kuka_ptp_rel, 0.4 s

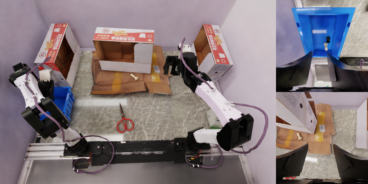R joints 19 73 62 -19 8 13, 371 -195 251, 88 15 -46, 10 -99 -12, 83. L joints 37 89 79 -68 9 39, 238 483 158, 26 0 -97, -4 -100 -1, 49. Camera -191 45 943, 50 -6 -86, -5 -100 4

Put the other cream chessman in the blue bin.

R: PTP_REL {A1 -8.25, A2 -3.72, A3 -2.93, A4 -1.29, A5 -7.17, A6 -7.06}
L: PTP_REL {A1 -10.36, A2 -6.73, A3 -3.89, A4 3.25, A5 -2.23, A6 -13.33}
L: GRIP(49.6)
